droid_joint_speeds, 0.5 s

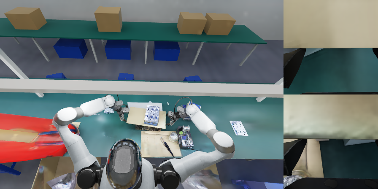R joints -114 -26 60 84 58 3 -62, 480 -306 149, 10 59 -80, 99 -15 1, 98. L joints 123 59 -73 -87 -69 7 50, 503 61 152, -5 -50 -86, -99 13 -2, 98. Camera -77 -52 1220, 63 -1 -77, 1 -100 2

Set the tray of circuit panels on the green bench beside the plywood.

[0.01, 0.00, 0.00, 0.00, 0.00, -0.02, -0.01, 0.00, -0.01, -0.01, 0.00, -0.01, 0.00, -0.01, 0.00, 0.00]
